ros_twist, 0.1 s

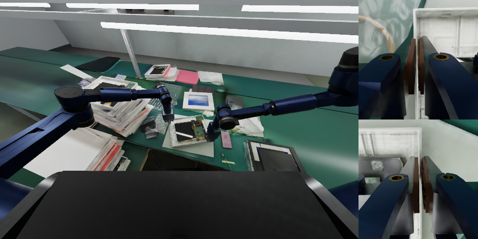R 362 -211 51, 2 -1 -100, -99 -17 -2, 2. L 527 86 53, 26 4 -96, 17 -99 1, 2. Base. Camera 21 -1 721, 63 1 -78, 0 -100 -1

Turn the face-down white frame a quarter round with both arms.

right_twist: {linear: {x: 0.038, y: -0.031, z: 0.000}, angular: {x: -0.04, y: -0.02, z: 0.26}}
right_gripper: {position: 0.000}
left_twist: {linear: {x: -0.043, y: 0.009, z: -0.003}, angular: {x: 0.00, y: -0.01, z: 0.28}}
left_gripper: {position: 0.000}
cmd_vel: {linear: {x: 0.000, y: 0.000}, angular: {z: 0.00}}
